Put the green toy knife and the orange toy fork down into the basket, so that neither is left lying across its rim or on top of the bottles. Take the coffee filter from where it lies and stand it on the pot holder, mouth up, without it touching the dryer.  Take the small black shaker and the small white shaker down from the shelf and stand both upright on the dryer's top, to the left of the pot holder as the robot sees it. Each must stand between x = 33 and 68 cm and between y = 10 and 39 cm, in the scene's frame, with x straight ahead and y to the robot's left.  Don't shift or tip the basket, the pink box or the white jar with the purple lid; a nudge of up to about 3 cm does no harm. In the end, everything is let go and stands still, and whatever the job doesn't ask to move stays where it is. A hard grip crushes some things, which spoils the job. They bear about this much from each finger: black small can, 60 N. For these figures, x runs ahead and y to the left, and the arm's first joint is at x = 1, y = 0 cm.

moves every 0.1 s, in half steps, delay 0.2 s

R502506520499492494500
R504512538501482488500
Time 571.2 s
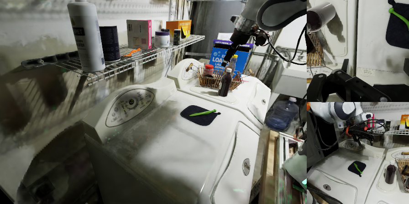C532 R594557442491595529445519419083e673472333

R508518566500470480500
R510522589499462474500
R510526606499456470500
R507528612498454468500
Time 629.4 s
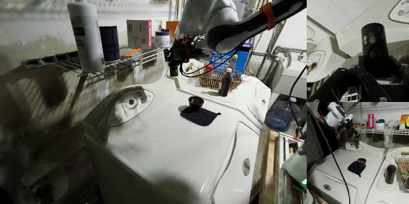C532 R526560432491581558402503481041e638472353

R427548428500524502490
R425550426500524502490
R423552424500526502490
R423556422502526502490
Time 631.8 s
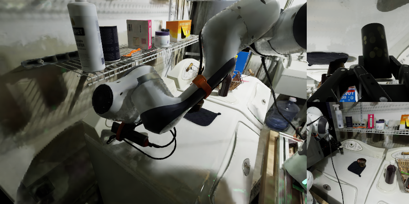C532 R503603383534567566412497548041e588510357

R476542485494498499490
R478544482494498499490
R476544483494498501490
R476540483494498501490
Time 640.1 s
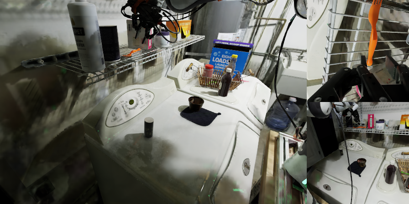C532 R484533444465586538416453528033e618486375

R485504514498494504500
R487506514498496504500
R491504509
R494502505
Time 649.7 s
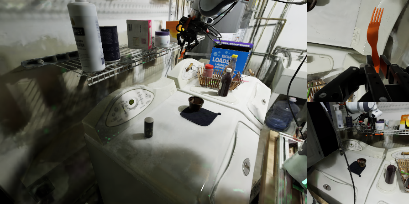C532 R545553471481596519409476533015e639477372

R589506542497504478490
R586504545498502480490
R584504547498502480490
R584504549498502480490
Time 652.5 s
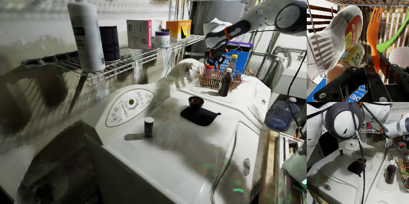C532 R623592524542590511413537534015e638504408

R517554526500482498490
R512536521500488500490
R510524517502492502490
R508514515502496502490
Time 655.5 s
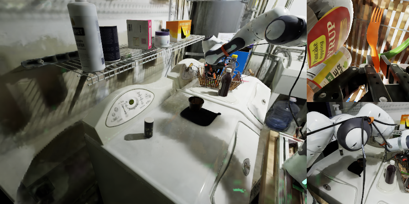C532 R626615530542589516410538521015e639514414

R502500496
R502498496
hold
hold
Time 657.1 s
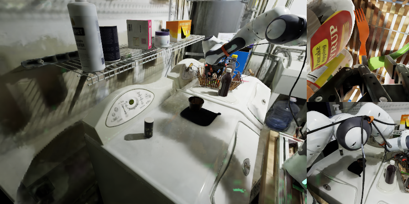C532 R627615529542589515410539521031e639513413

hold
hold
hold
hold
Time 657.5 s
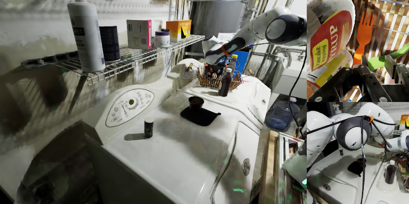C532 R627615529542589515410539521031e639513413

hold
R496484500
R494468501
R490444499
R485426496
R472400487498496500500
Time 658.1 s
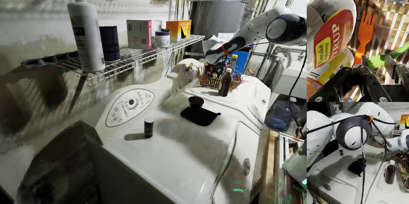C532 R627612529543589515411539522031e639512412

R461382480498494502500
R438382465498490504522
R420388451497486508522
R405398442499484512520
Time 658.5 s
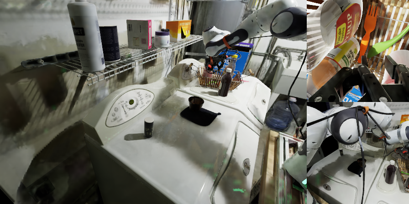C532 R624598529544588517411540522032e638507409

R403406441502484514511
R403410443504484518500
R403412447506482517500
R402412451508482519500
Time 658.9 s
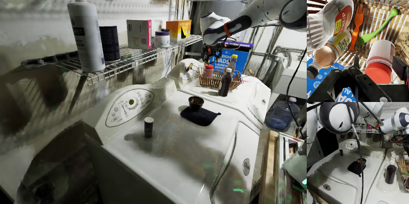C532 R610580524538589523408535518054e637498402

R398414455512480521500
R393416462515480522500
R391416464515480522500
R391418466517482524500
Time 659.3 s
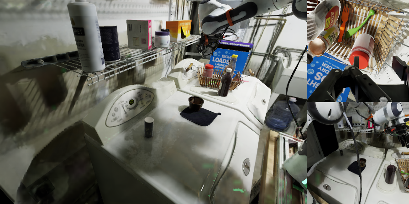C532 R593563517529590532404527512054e636490393

R390416468517482524500
R390418470517482524500
R388416473519484524500
R386418473519484524500
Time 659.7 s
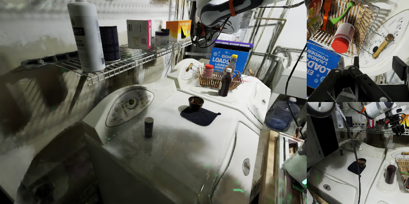C532 R578550513519589542402519505054e635486387

R384418475519484524500
R385416477519484522500
R383414481521484522500
R392422488520486520500
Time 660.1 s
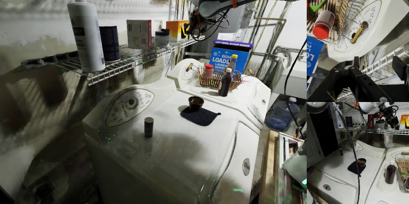C532 R560535508506585552400509497054e634483382

R401430495520488518500
R407440499520488514500
R409446500520488514500
R405458501517488512500
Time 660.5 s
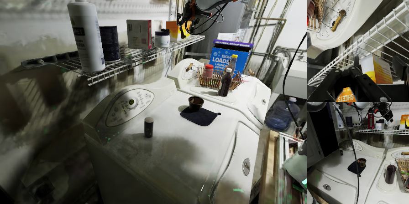C532 R546523504496580560400502491054e632482379

R408468503517490510500
R424482509513492509500
R429496512513492507500
R435504515511492507500
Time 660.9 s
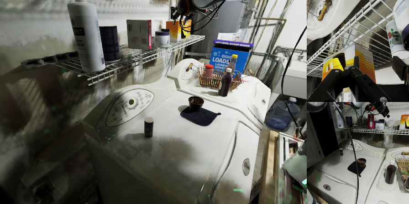C532 R535517500491575565401500487054e630482379

R437506515511494505500
R441506515509494505500
R451504516507494505500
R456504517507496505500
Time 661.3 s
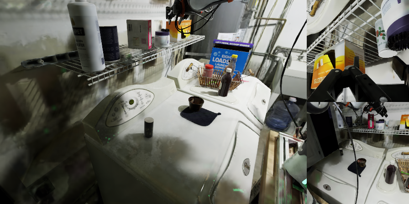C532 R530517500490573567401501484054e628484379

R460504519507496505500
R460504517507496505500
R457506515507494505500
R457506515507494505500
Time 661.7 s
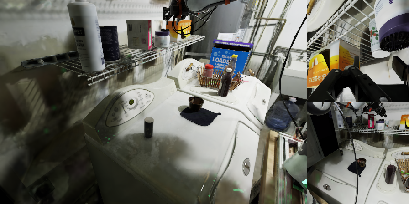C532 R526518499489572568401501483054e626485380

R462506516507496505500
R468504518507496505500
R472504517505498506500
R476502519505498506500
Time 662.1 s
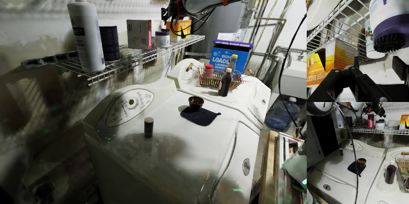C532 R524518499489571569402502482054e625485380

R478502519505498506500
R478502519504498504500
R481504514
R485504510
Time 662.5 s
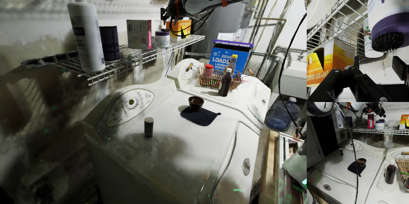C532 R522518500488570570402501482054e624486381

R491500505
R498498502
R502496500
R504498500
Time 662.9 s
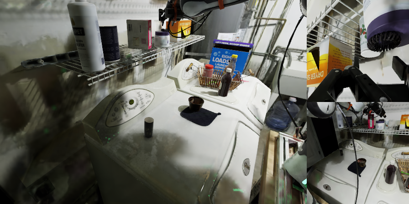C532 R520519501487570571402500481054e623488382

hold
R504500498
R504500498
R504500498
R504500498
R504500498
R504500498
R504500498
R504500498
R504500498
R504500498
R504500498
R504500498
R504502498
R498512518
R496520537
R494522537
R487528544
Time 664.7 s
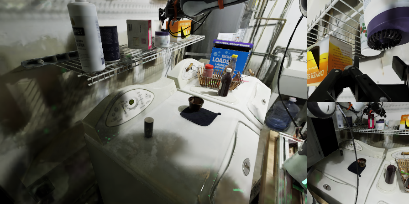C532 R521519502487569571402500482054e623488383

R479528545
R477526545
R475524545
R476518539
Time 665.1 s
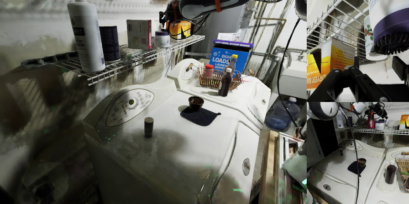C532 R522523506489570570401501483054e621490385

R478520535
R479522531
R479518529
R481516528
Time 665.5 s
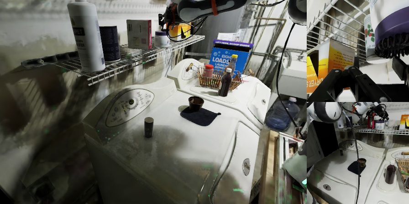C532 R521526509488570570401501483054e620493387

R483518526
R485520524
R484520522
R484516518
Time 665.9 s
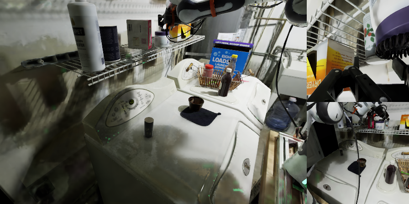C532 R520526510488570571401500483054e619494388

R483514514
R483512514
R483512514500496500460
R485510512500496502460
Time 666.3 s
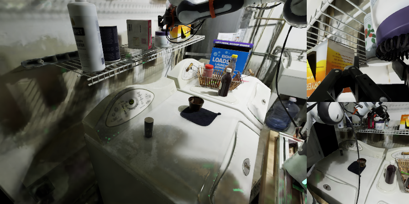C532 R520527511488570571401500483054e619495389

R487506508500496502460
R492500503500498502460
R496500500498500502460
R496500498498500502460
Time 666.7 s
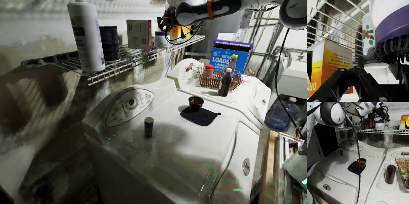C532 R519528513487569571402501481042e618496390

hold
hold
hold
hold
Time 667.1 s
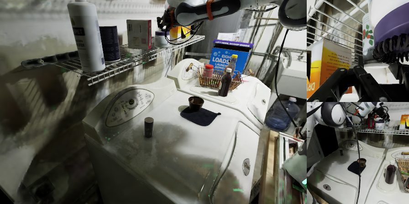C532 R518528513486569571402500481042e618497390

hold
hold
hold
hold
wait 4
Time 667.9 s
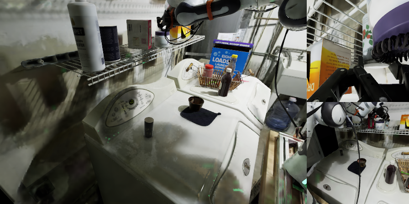C532 R518528513486569571402500481042e618497390

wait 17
R511488505
R520476514
R540464514506498501490
R558452513511498505490
R574452492519494510490
R585458468526492515490
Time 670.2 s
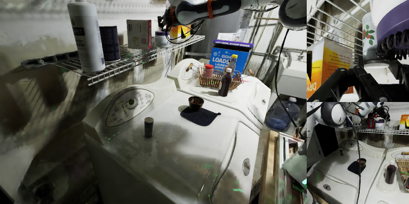C532 R521526515485569571402498481042e620495389

R597468447528494515490
R598478422523496509490
R592482405515498504490
R583480396510500501490
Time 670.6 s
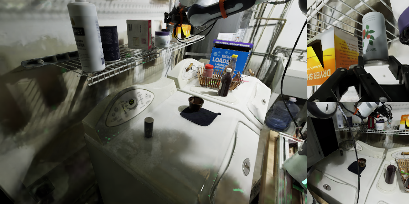C532 R528521513478561576403494476042e628487384

R570484391508500499490
R558492391506500499490
R550500394
R536510395506500499490
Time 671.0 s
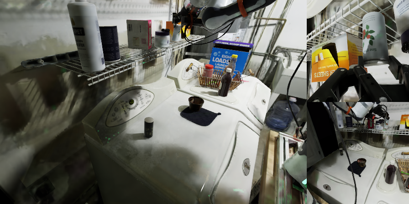C532 R538521498478559578403496476042e637477370

R529516398
R521518401506500499490
R515524404504500500490
R512524408
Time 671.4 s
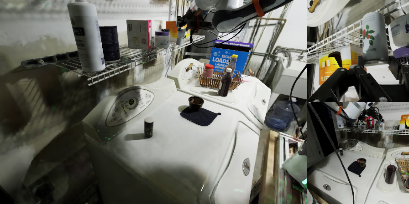C532 R541524486479560577403497476042e642473361

R512526410504504500490
R510528414
R509528416504504500490
R505526419504504502490
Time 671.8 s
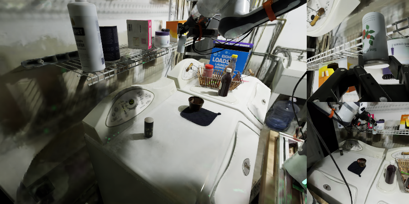C532 R541533470479562576403498475042e646471353

R505526421506504501490
R503526423506504501490
R501526423506504501490
R500526426506504501490
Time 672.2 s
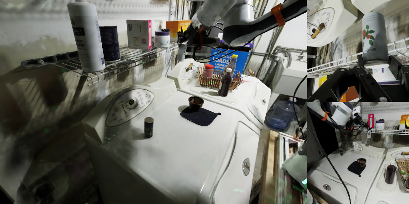C532 R540540458480563575403498476042e647470349

R498526426506504501490
R498526428506504501490
R496526428506504501490
R494524428508504501490
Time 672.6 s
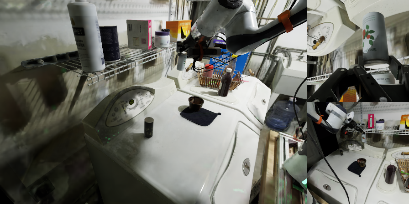C532 R539550444482565573403499477042e648470345

R492524430508504503490
R492524430508504503490
R490524431506502503490
R488524433506502503490
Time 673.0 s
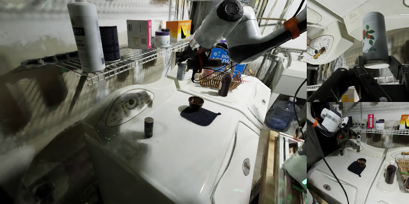C532 R538558433484567573402500478042e648470343

R486524433507502505490
R484526433507502505490
R482528434507502505490
R478532434506502503490
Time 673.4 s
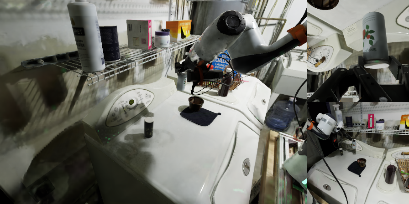C532 R537565421485568572402501479042e647470341

R475536436506502503490
R473540437505500506490
R469544439505500506490
R469546441505500506490
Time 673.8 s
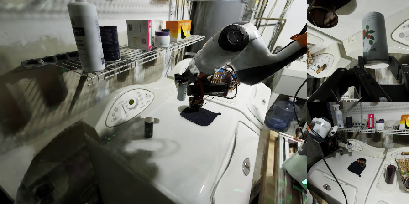C532 R537573409487568572402502480042e646470341

R467548443505502506490
R465552444503500506490
R464554446503500506490
R463558456503500508490
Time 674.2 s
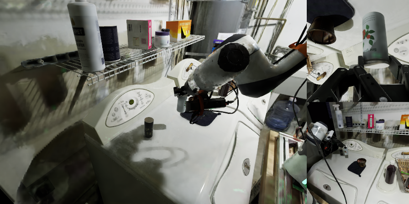C532 R536583398488569571402503481042e641471343

R464558466505500507490
R461544478505500507490
R461538490503500508490
R457530497503500510490
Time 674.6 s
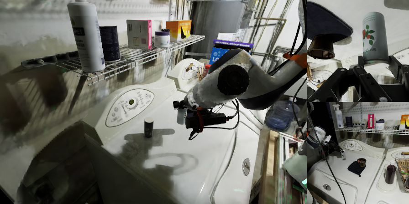C532 R537595390490570571402505481042e635473348

R458520503505498509490
R460516505505498509490
R460512505505498509490
R462508504505498509490
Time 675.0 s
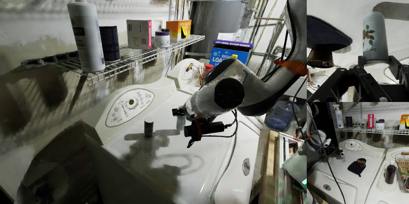C532 R536601389490570571402505481042e630474352

R462502506505498509490
R462502506505500509490
R462502506505500509490
R462504506505498509490
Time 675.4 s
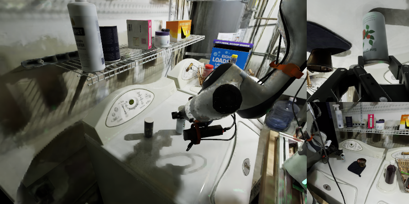C532 R536604388490570571402505481042e628475354

R462504506505498509490
R463498508505498511490
R465496508505498509490
R465496508503498510490
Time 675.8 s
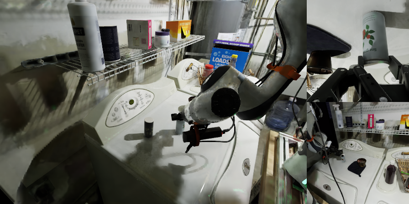C532 R536605388490570571402505482042e626476355

R466496506503498510490
R466496506503498510490
R466496506503498510490
R470496505503498508490
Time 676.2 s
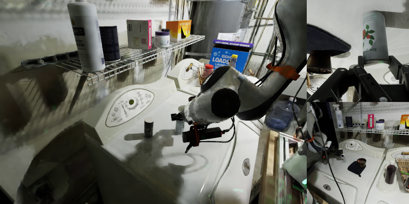C532 R535605389489569571402504481042e625477355

R478494504
R488496501
R496494500
R500496500
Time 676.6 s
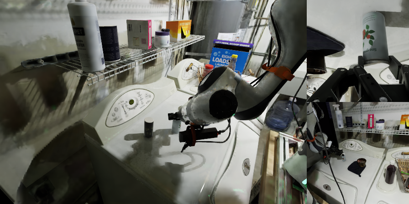C532 R532605389487568572402501481042e624477356

R504496500
R504496502
R504496502
R504496502
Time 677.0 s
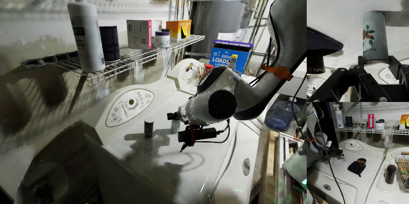C532 R531605389487568572402501481042e624477356

R504498502
R504498502
R504498502
R504498502
R504498502
R504498502
R504498500
R504498500
R502496500
R502496500
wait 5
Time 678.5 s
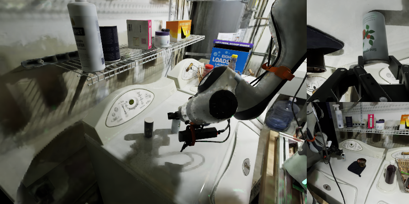C532 R531604390486568573402501481042e624477356

hold
R500502498498500500524
R500502498498500500524
R500502498498500500524
R500502498498500500518
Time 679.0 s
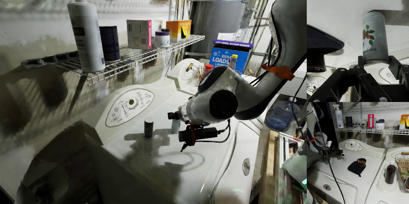C532 R531604390486567573402501481044e624477356

R500504498498500500509
R500506498
R500506498
R500506498
